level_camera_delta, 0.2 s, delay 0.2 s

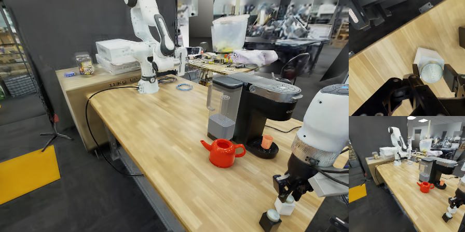R 335 470 317, -1 100 0, -99 -1 -12, 40. Camera 536, -1 50 87, 100 2 0

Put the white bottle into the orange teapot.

R498500501500500500461
